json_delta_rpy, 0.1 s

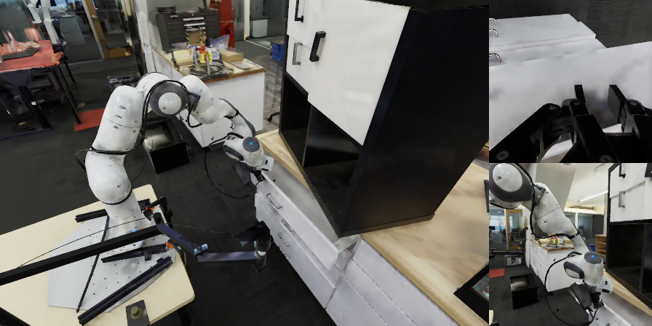R 632 6 78, 32 31 -90, 1 94 33, 31. Camera 92 -775 919, 40 67 -62, 86 -51 -1

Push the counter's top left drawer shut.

{"arm": {"position": {"x": 16.0, "y": -0.1, "z": -1.4}, "rotation": {"roll": -0.1, "pitch": -2.5, "yaw": -0.8}, "grip": 0.34}}
